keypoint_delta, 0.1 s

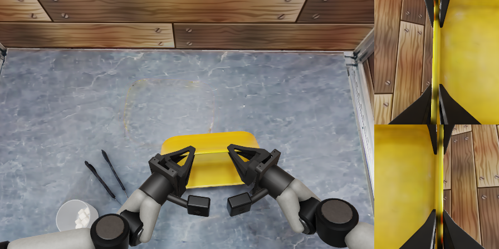R 81 592 150, -69 28 66, -3 -93 36, 7. L -11 592 146, 59 28 76, 2 93 -36, 7. Camera 777, -3 94 33, 100 3 0

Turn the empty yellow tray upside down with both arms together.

R497525487507470521509481511 L495522500508471506509480496
